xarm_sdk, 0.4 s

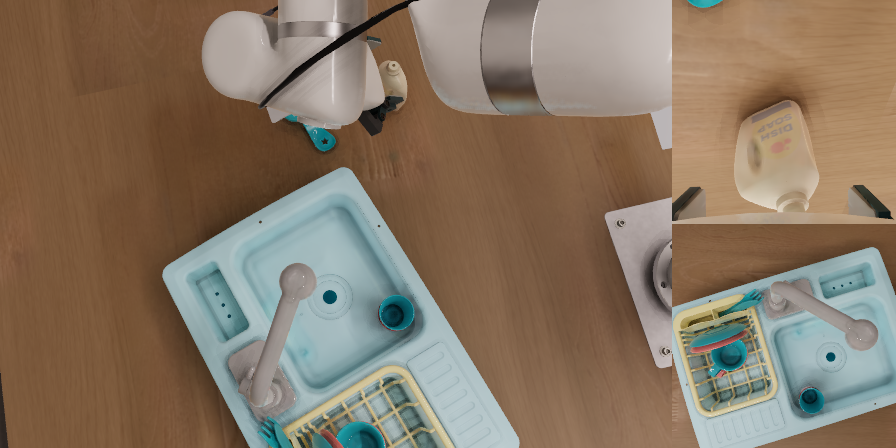R 385 -319 111, -57 -24 -79, 18 -97 17, 71. Camera 504 35 832, -4 -23 -97, -99 17 0
arm.set_servo_cartesian([385.0, -319.4, 111.5, 167.8, 36.5, 3.2])
arm.set_gripper_position(677)

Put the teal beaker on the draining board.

arm.set_servo_cartesian([392.3, -300.4, 115.6, 168.5, 33.0, 4.0])
arm.set_gripper_position(685)
